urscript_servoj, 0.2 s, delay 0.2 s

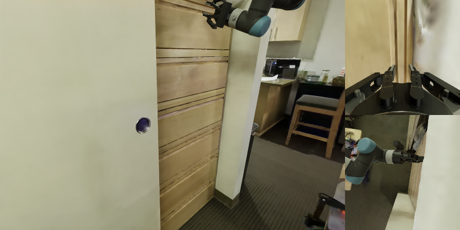R joints -199 -73 98 -46 72 97, 762 -41 927, 94 0 35, -35 0 94, 32. Camera 190 708 734, 69 -63 -35, -68 -74 1
servoj([-3.4744, -1.2826, 1.7058, -0.7985, 1.2592, 1.6921])
rq_move(160)

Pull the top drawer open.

servoj([-3.4709, -1.2804, 1.7008, -0.7905, 1.2621, 1.6903])
rq_move(162)
